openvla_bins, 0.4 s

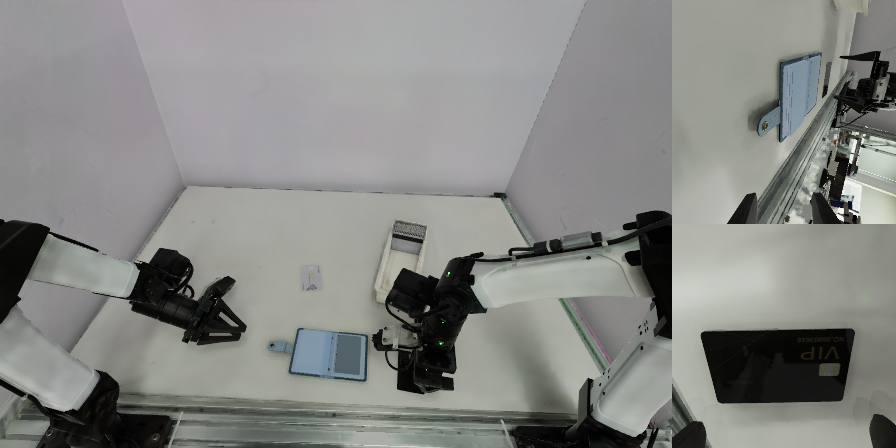R 179 278 652, -2 76 65, 19 -63 75, 93. L -201 217 666, 87 43 25, 48 -64 -59, 31. Camera 664, 2 -76 -65

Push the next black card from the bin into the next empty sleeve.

129 136 131 127 127 126 255 128 128 128 128 128 128 85
